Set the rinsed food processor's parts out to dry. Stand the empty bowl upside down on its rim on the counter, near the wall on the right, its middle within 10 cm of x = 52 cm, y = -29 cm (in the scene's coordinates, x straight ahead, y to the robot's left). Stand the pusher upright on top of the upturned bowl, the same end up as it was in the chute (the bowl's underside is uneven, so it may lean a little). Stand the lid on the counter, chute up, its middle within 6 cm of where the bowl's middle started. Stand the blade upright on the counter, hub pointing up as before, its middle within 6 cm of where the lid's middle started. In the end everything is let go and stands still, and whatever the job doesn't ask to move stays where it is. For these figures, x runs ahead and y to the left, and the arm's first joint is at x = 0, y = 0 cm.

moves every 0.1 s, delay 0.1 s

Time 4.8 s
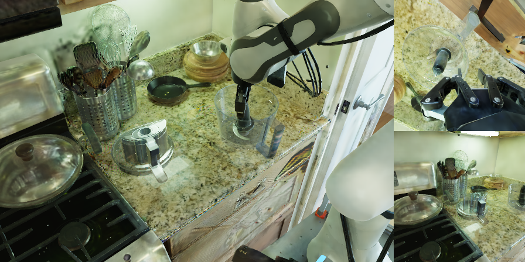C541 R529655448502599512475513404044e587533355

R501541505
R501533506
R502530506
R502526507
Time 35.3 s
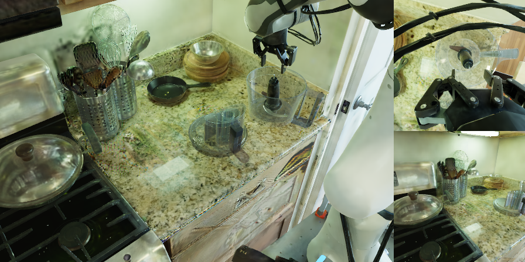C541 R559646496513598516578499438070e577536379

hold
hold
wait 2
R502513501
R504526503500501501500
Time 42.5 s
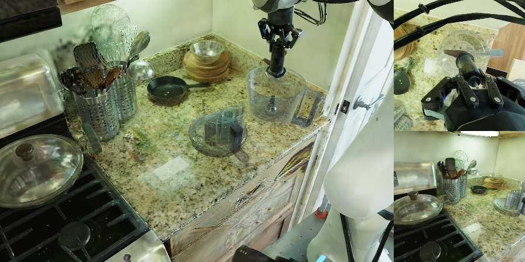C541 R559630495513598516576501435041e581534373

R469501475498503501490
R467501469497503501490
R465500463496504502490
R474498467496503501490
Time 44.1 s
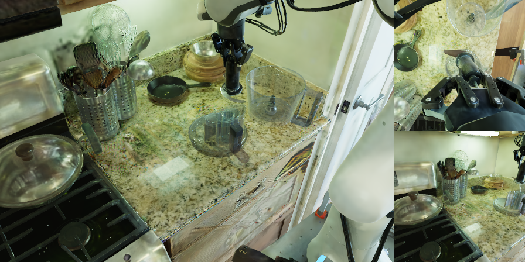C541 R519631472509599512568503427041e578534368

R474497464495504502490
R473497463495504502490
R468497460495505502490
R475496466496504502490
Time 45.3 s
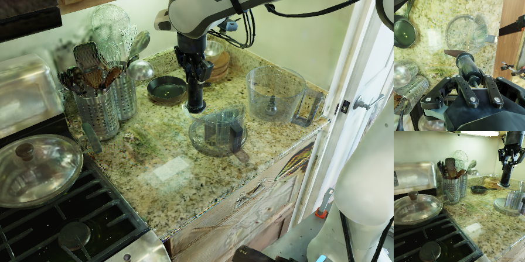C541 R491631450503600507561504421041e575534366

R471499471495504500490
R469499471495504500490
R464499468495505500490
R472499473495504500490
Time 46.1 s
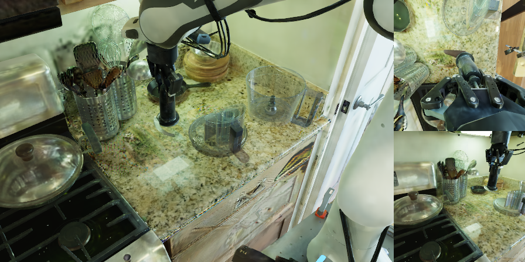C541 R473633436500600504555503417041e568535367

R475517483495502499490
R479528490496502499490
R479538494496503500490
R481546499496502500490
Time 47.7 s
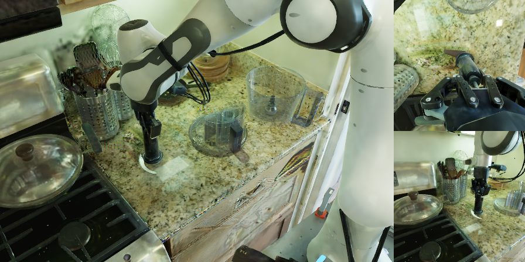C541 R461670438502600500553499415041e547545382

R497512502
R497510502
R498509501
R498509501
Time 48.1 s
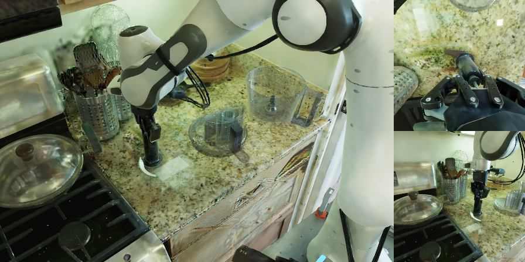C541 R460674438502600500553499415041e545546383

R498509501
R498507501497500500525
R499504501497500500525
R499502500497500500525
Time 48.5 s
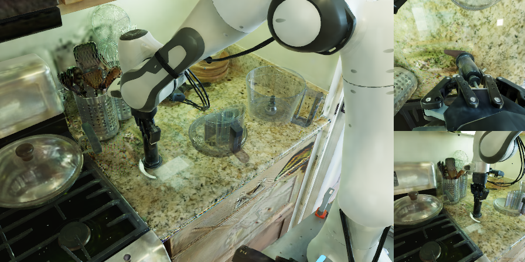C541 R460676439502600500553499415047e543547384

R500501499497500500518
R502502498497500500509
R503503497497500500500
R503503497
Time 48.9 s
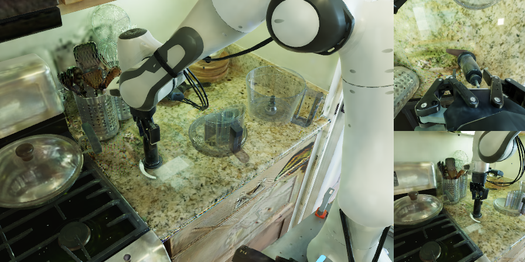C541 R459675439501600499552499415066e543547384

R503503497
R502501497
R501500497
R500499497
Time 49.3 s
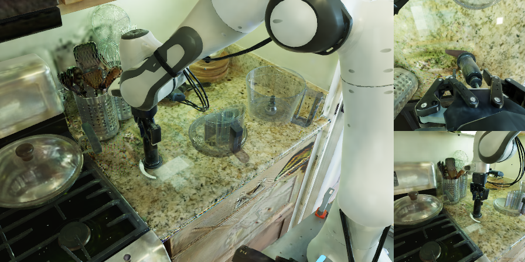C541 R460676439501600498553497415066e543548385

R500499498
R500498499
hold
hold
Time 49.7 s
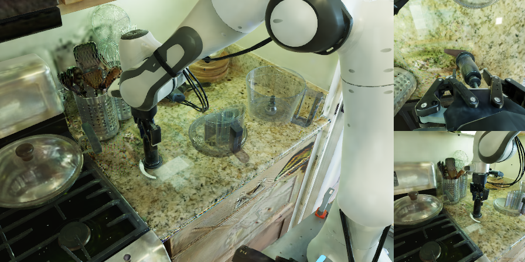C541 R460676439502600497553497415066e544547384

hold
R501477499502500501500
R502455497503500502500
R505434496504500502500
R508420495506500503500
R524423498509499500476
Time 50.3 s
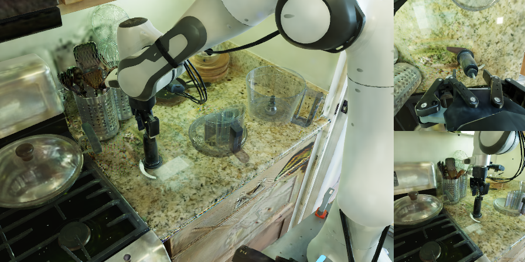C541 R458663439499600499553500415066e549543381

R539431502511499497476
R552457505512499493480
R559479508512500492489
R561494510512500491500
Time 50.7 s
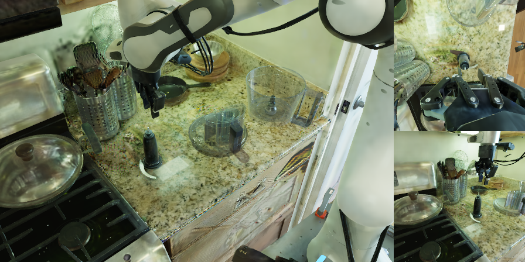C541 R468644440503600508557505418042e559538373

R547502507509501493500
R545502507509500494500
R546501508510500493500
R552500510511500493500
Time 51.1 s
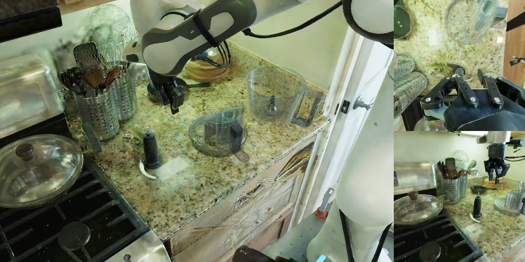C541 R481645443511598516559506419042e565535370

R542499507509501495500
R543498507509500495500
R545498508510500494500
R551498509511499493500
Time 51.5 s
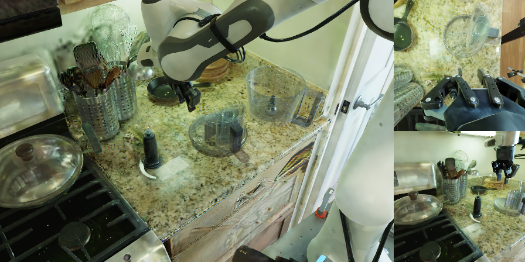C541 R492645446518596523561507421042e570534367

R541499506509500495500
R542498506509500495500
R544498507510499495500
R550498509511499494500
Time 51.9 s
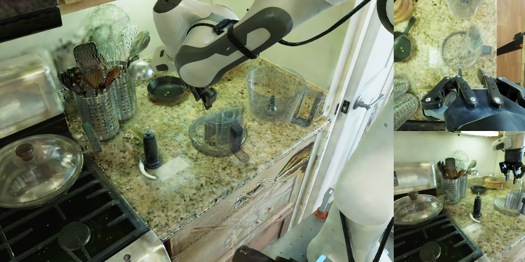C541 R504645449525592530563508423042e575533364

R540499505509499496500
R541499505510499496500
R542498506510499495500
R547499508511498494500
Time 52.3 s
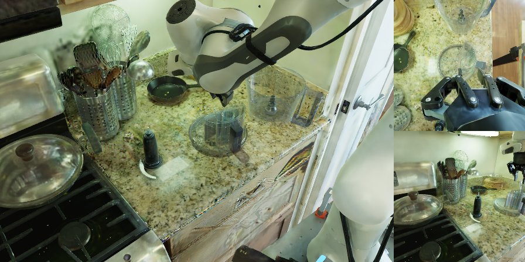C541 R516644452531588537565509425042e579533360

R537499505509499497500
R538499505509499497500
R540499506510498496500
R545499508511497495500
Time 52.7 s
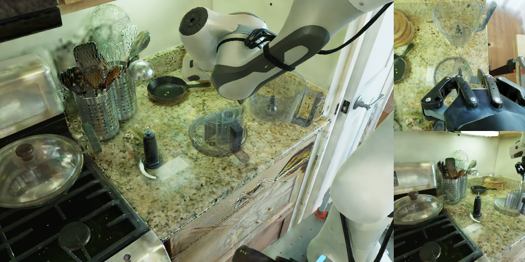C541 R528644455537582543567509426042e583533357

R536500504509498497500
R536501504509498498500
R537500505510497497500
R542501507511496496500
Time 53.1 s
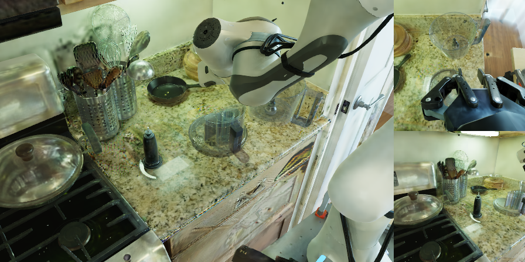C541 R540643458543575550569508428042e586533353

R532502504508497498500
R532503503508496499500
R533502505509496499500
R539503507510495498500
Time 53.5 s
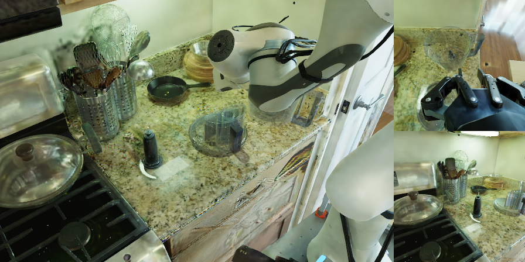C541 R552642461548567556571507430042e588534350

R529505503508496500500
R529506502508495500500
R530506503508495499500
R536506506509494498500
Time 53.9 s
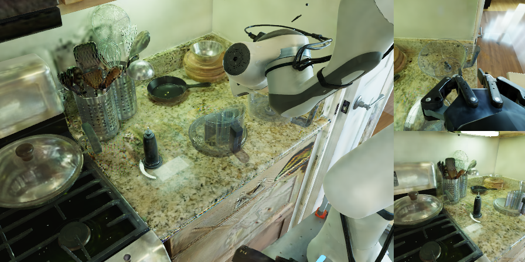C541 R564642464552559562573507432042e590534347

R526508502507495500500
R526513502507495500500
R527516503508494499500
R532520506509494497500
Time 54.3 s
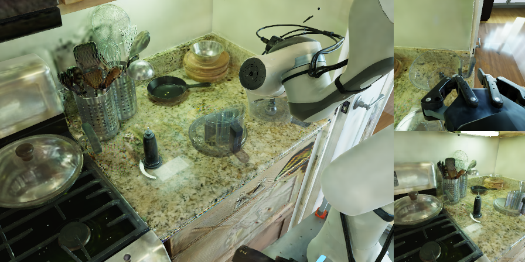C541 R575642467555549568575507434042e590534346

R523521502506495500500
R519532503505495500500
R515539505506495499500
R518547507507495497500
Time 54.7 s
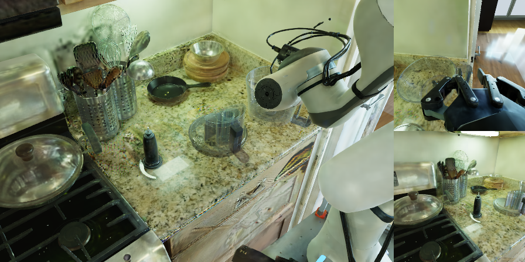C541 R585645470554540574578508438042e587534351

R513541504504497498500
R507547503503497499500
R502550505504497499500
R500552507505496499500
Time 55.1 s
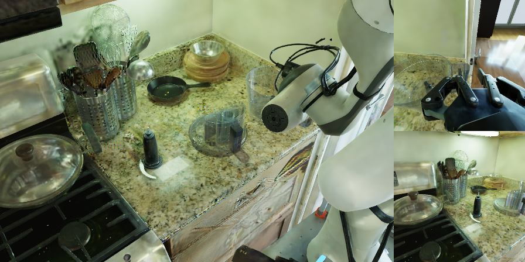C541 R590655471556533576579506440042e581534364

R496547507504496499500
R492545507503496500500
R490541507503496501500
R490536506503496501500
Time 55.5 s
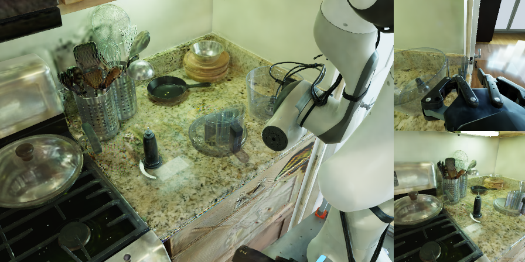C541 R592665472556528578580505440042e574536379

R491532504502496501500
R491528502502496502500
R491525501502496502500
R492522501501496502500
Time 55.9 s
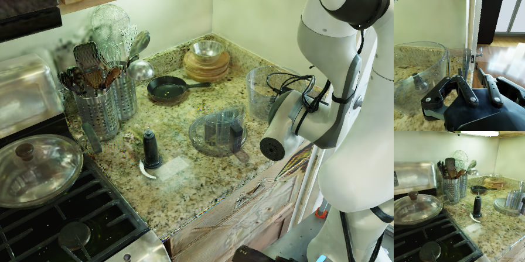C541 R592671474556525579581505441042e568540389

R492521500501496502500
R492520500501496503500
R492519499501497503500
R491516498501497503500
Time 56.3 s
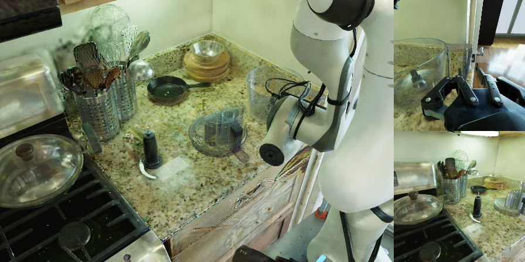C541 R593675474556523580581505442042e566543394

R491513498501497503500
R491510497501497503500
R492509497500497503500
R492508496500497504500
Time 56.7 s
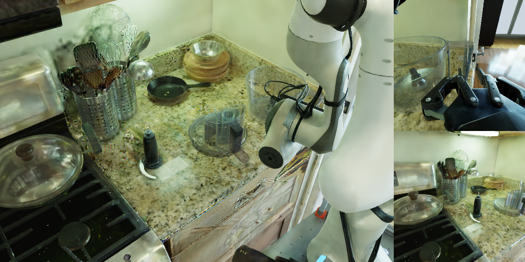C541 R592676475556522580581504442042e565544396

R492508496500497504500
R493507496500497503500
R497506496
R500504496
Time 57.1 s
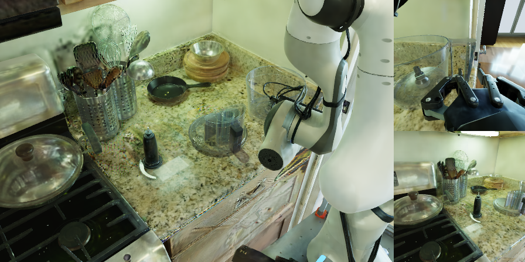C541 R590677475553523581583507444042e564545397

R502501497
R503500498
R502499499
hold
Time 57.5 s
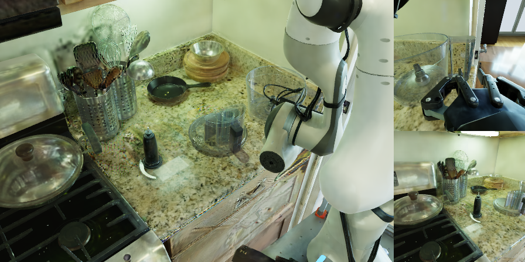C541 R590678474553524582583507444042e563545397

hold
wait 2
R506502510
R512505520
R518507528
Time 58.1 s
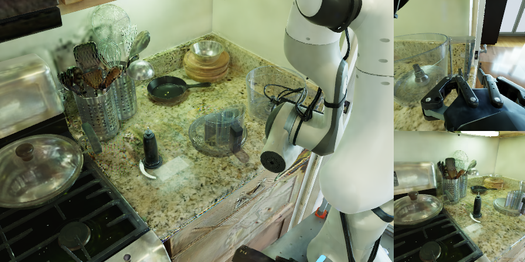C541 R591678475552523582583507445042e564545398

R520511532
R519513530
R517515526
R512514519
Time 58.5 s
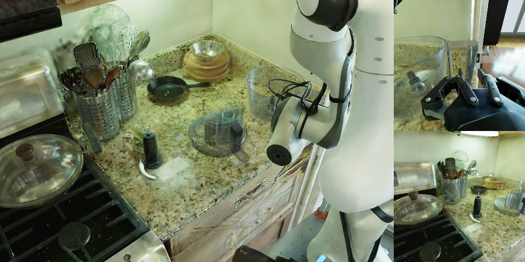C541 R596678482552523582583507445042e565546400

R508513513
R505511509499501501460
R503510507499501501460
R503508506499501501461
